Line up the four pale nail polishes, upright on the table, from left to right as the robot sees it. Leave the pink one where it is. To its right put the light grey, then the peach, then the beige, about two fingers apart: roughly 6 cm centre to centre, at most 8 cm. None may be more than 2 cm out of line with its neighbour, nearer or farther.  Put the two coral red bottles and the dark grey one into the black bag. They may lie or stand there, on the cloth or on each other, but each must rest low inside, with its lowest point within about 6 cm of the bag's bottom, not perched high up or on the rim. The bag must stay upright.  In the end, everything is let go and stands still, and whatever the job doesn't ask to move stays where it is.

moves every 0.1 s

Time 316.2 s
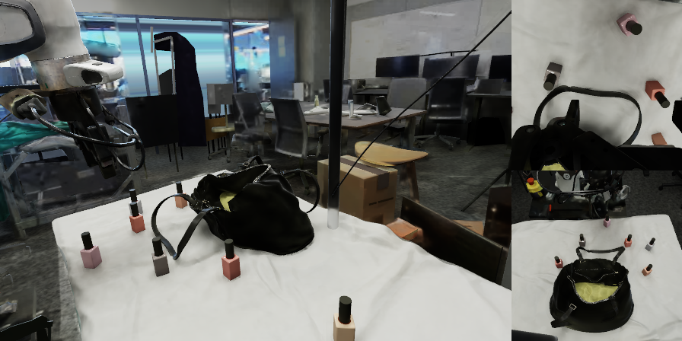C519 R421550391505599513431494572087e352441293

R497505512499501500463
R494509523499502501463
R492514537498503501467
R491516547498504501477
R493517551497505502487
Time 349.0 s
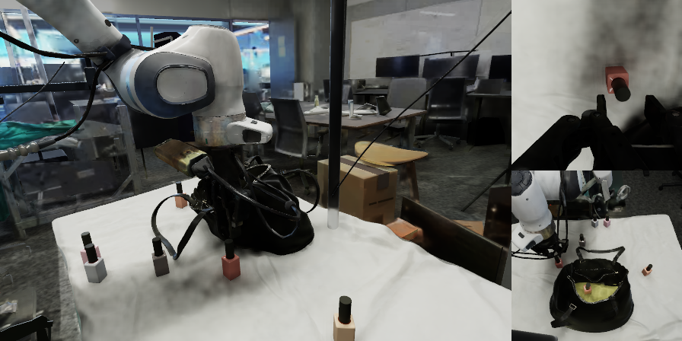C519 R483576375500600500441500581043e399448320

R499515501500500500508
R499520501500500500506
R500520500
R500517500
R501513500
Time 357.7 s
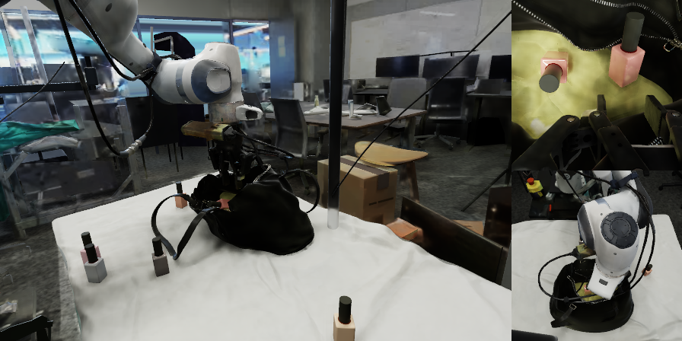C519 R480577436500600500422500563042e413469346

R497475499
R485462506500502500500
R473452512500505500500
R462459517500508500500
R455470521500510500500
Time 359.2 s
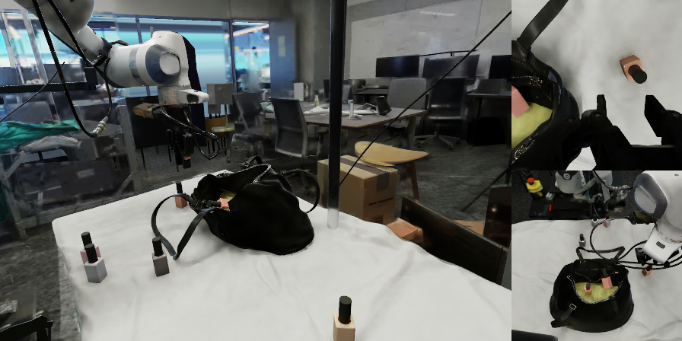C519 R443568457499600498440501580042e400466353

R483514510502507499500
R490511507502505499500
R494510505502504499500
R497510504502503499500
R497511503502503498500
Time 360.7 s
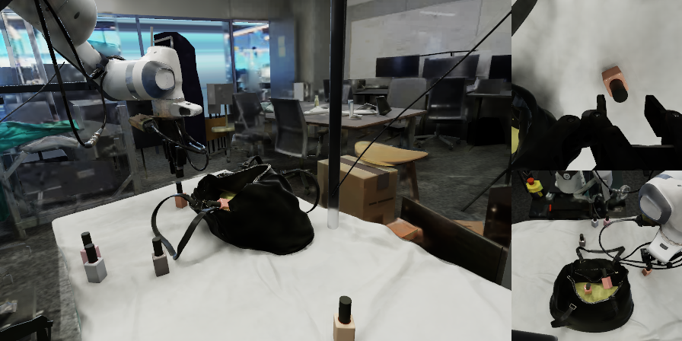C519 R437576461499600499444500583042e400468356

hold
R499501498
R498499498
R499497498
R499496498
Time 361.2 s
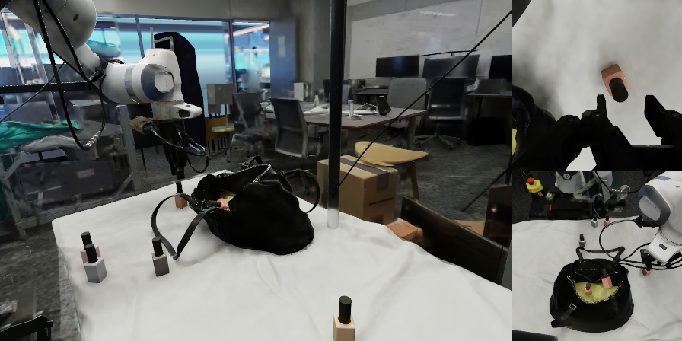C519 R438577461500600500445500584042e399468356

R499496497
R499497498
R499499498
hold
hold
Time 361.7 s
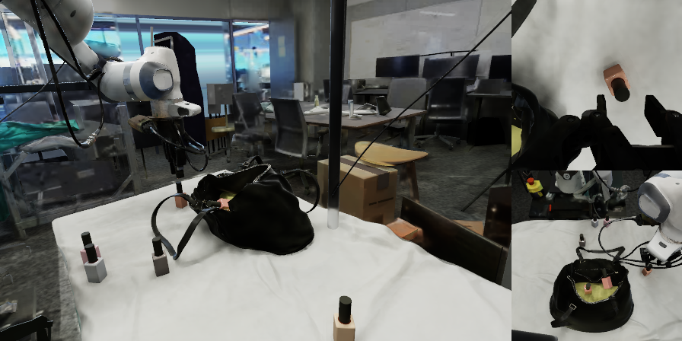C519 R437576460500600500445500584042e399467355

hold
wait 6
R500509501500500500508
R500515501500500500508
R500520501500499500506
R501522502
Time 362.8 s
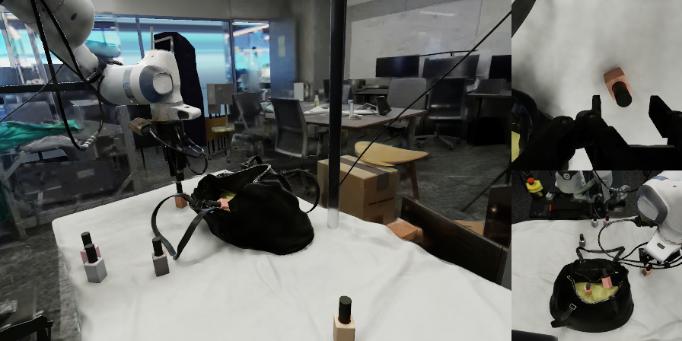C519 R437579460500600500445500584050e399468356

R501521503
R502518503
R502516504
R502515504
R501514504
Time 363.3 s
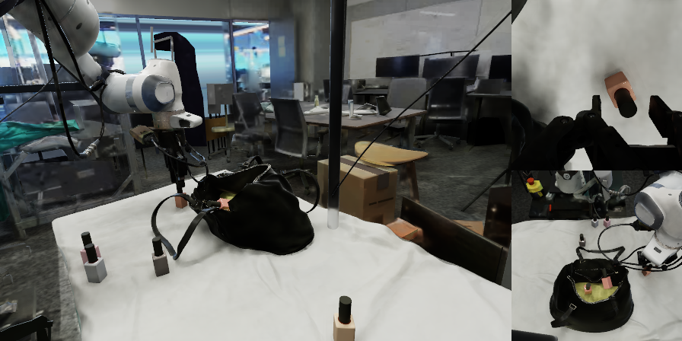C519 R437584460499600500445499584050e400470357

R501513503
R501511503
R502508503
R502506503
R502505503
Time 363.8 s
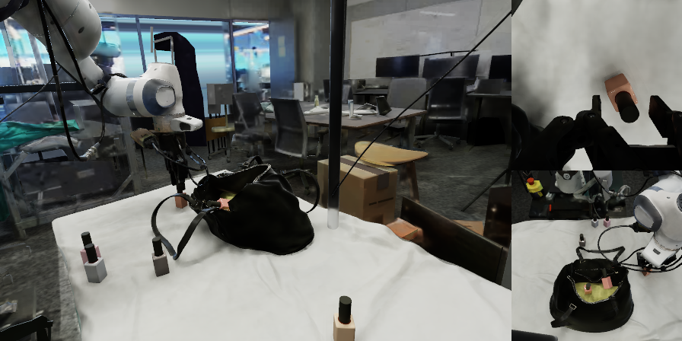C519 R437586460499600500446499584050e400471357

R502505503
R502505503
R502504503
R502503503
R503501503
R503500503
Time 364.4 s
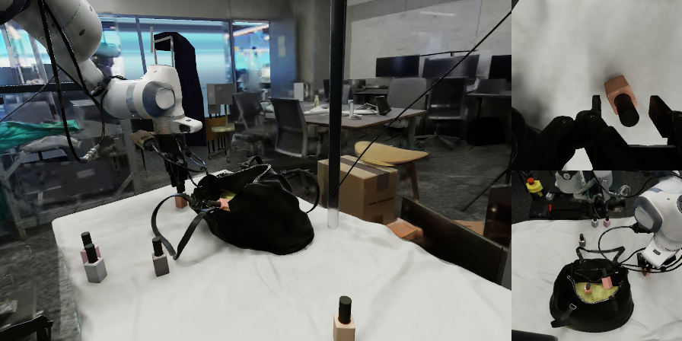C519 R437587460499600500445500583050e400471358

R503499503
R502499502
hold
hold
hold
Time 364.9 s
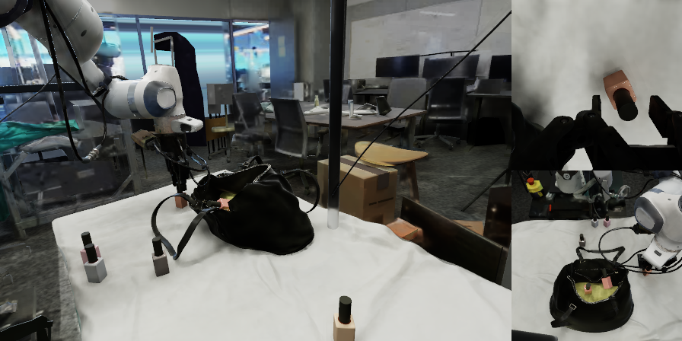C519 R438587461500600500445500583050e400472358

hold
R499500498
R499500498
R499500498
R499500498
R499500498
R499499498499500500460
R500499499499501500460
R500499499500501500460
R500499500500501500464
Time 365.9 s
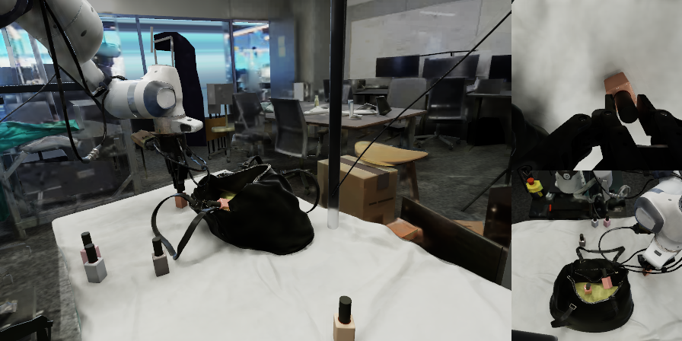C519 R437587461500600500444500583022e400472358

R500499500500501500474
R500499500500501500482
R500499500500501500483
R500486499500501500483
R500472498
R498453490
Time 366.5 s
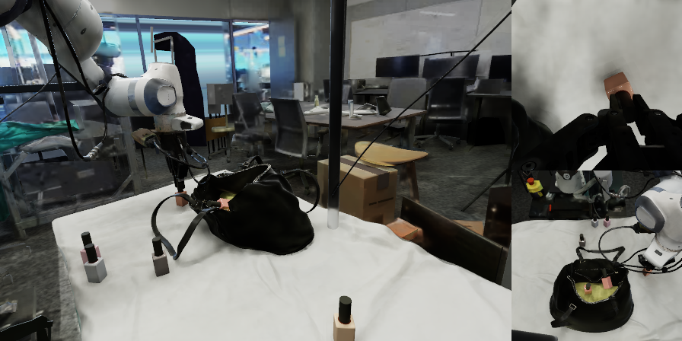C519 R438584461500600499445501583017e400470357

R495437482
R491430466
R487430452
R484445443
R482459440501499503490
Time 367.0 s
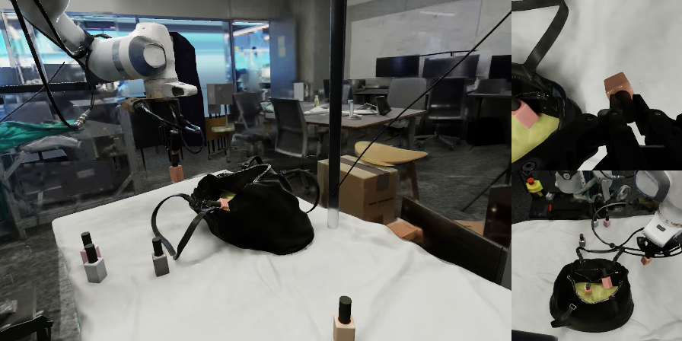C519 R438561452503600499447502585017e394459347

R481471440501498503490
R482483452501497503490
R481487453501497503490
R481488452502497503490
R481487448502497502490
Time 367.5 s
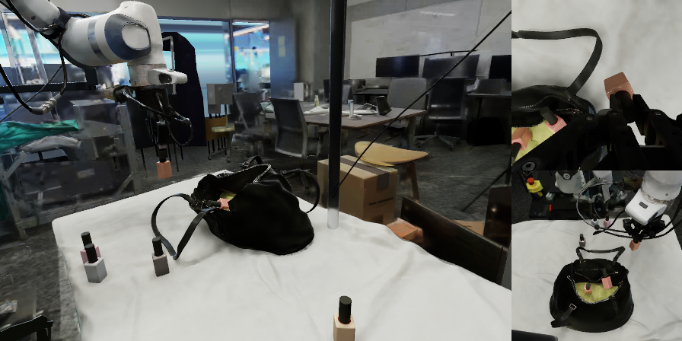C519 R435554436501600497447503584017e387449335

R484489457503498502490
R485489455503498501490
R484491453503498501490
R484492449503498501490
R487494458504498501490
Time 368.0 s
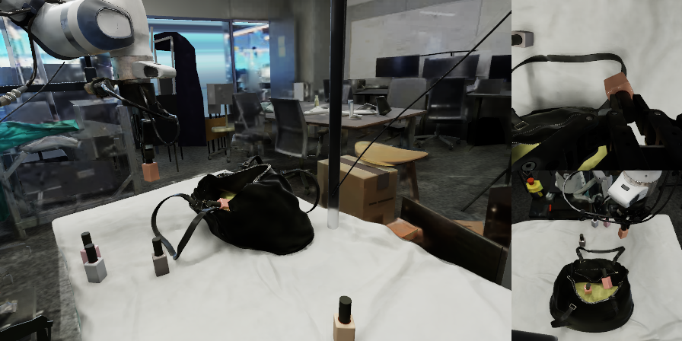C519 R432550421501600496447504585017e380443324

R487495456504498501490
R488497454505497501490
R487498450505497500490
R489499459505498500490
R489500457505498500490
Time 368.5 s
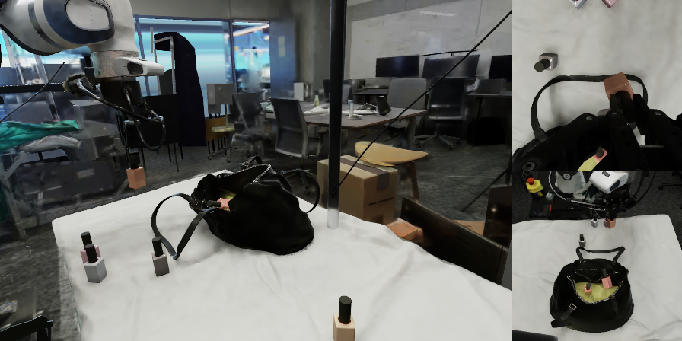C519 R429548406500600496446503584017e372440313

R488502455504498500490
R488504451504498500490
R490504460505498499490
R490508459505498499490
R490511458505498499490
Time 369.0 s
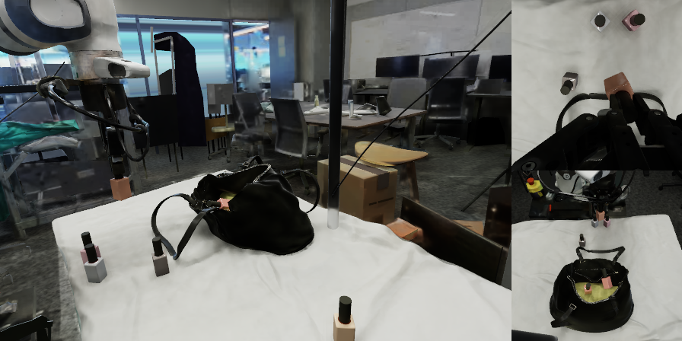C519 R427549392499600496446503584017e364440303

R489515453505498499490
R491513462505499499490
R491518464505499499490
R491523465505498499490
R491529462505498499490
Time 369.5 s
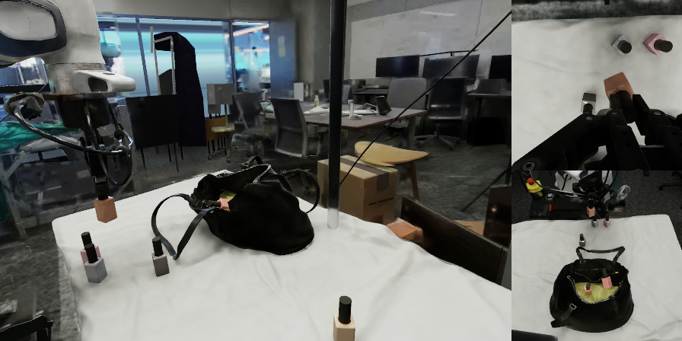C519 R424555378499600496446503584017e358440295

R493525469505498499490
R495529472505499499490
R495533476505499499490
R496540476504499499490
R496533481504498499490
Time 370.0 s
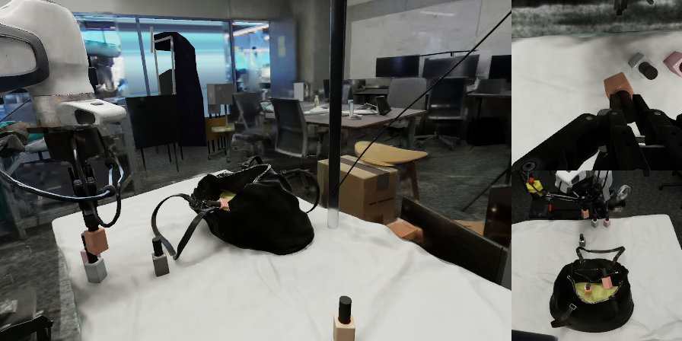C519 R422566369499600497446502584017e356441293

R498535485503498499490
R500534490503499499490
R501535492503499499490
R501534493503499500490
R502526494
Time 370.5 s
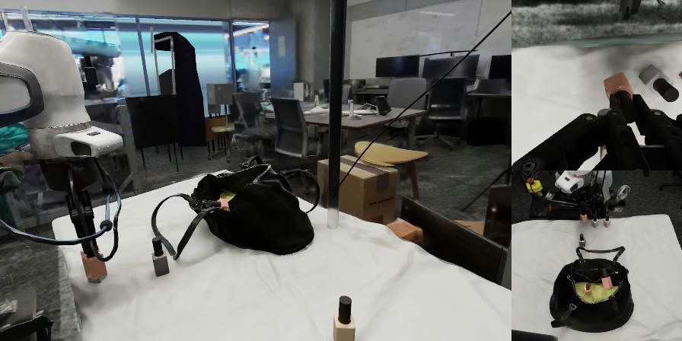C519 R421577366500600498446502584017e359440296

R502522495
R503518497
R503517497503499499490
R502516497
R502516496
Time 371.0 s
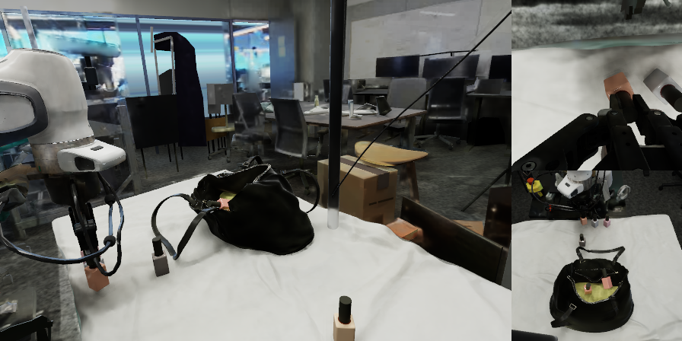C519 R421582365500600498446502584017e363440300

R502515496
R502515496
R502512496
R502509496
R502507497
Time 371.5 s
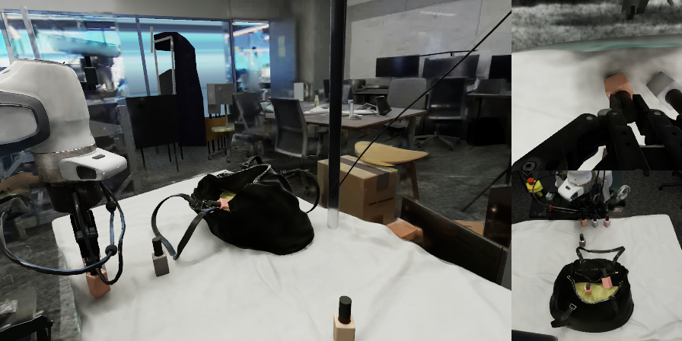C519 R421585365500600498446501584017e366440303

R502505497
R501504497
R500502498
hold
hold
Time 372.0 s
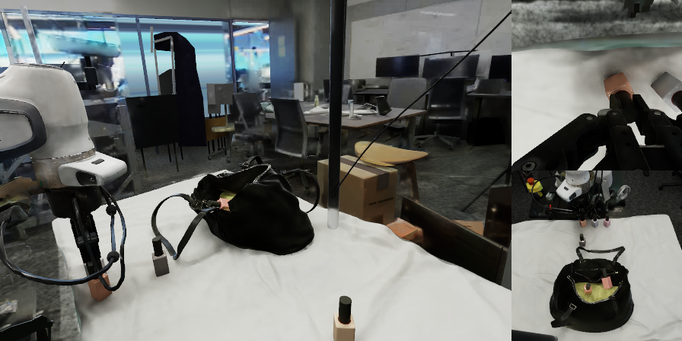C519 R422587364500600500445500584017e366440303

hold
hold
hold
hold
hold
R500499500500500500533
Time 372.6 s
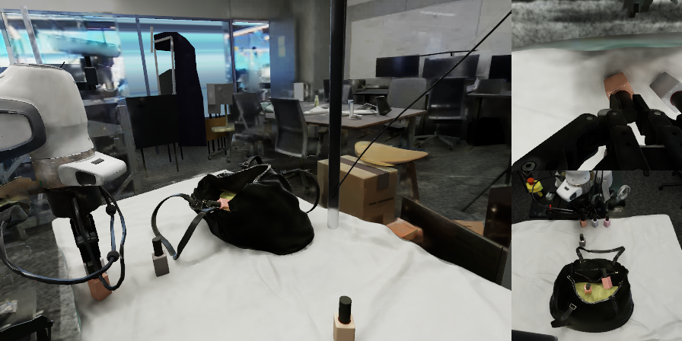C519 R421587365500600500445500583017e366440303

R500499500500500500533
R500499500500500500532
R500499500500500500522
R501488501500500500513
R503477502
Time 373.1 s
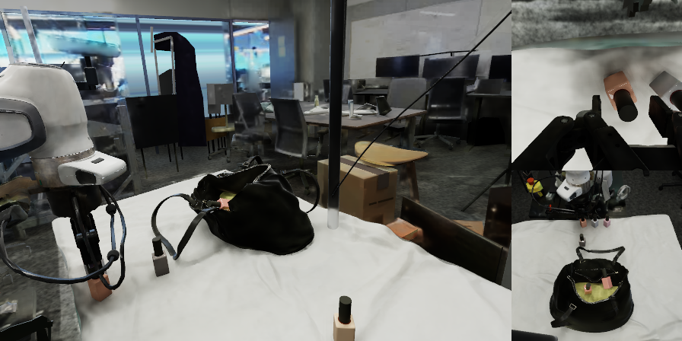C519 R422586365501600500445500583050e365440303

R513466508
R523458514
R533465520
R539476523
R537489520497499502500
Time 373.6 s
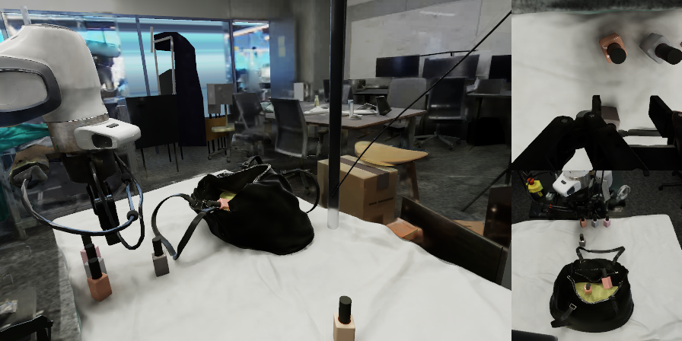C519 R430573372503600503445499584050e362440300

R535499518496499503500
R532506515495499503500
R530508513495499503500
R526508510495499503500
R521507506495499502500
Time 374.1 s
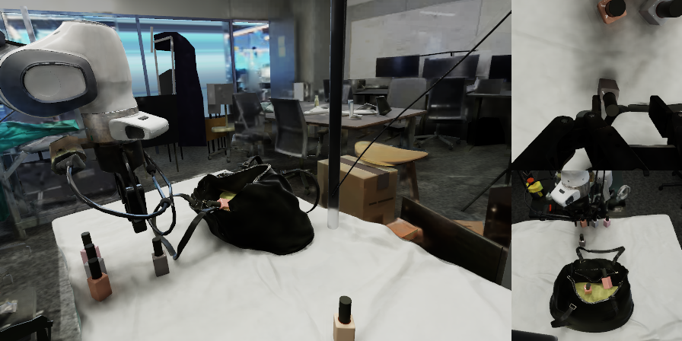C519 R439572378502600504446498584050e370440307

R517507503496499502500
R515508502496499502500
R514509501496499502500
R514509501496499501500
R514510501496499501500
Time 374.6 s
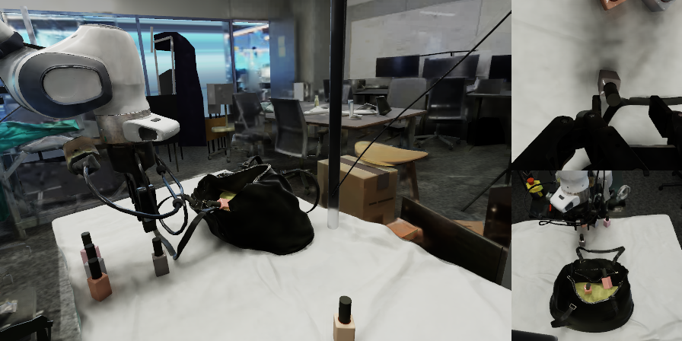C519 R443574380501600503446498584050e374440310

R514510501496499501500
R512509500496499501500
R511507499496499500500
R509506498496499500500
R508505497497499500500
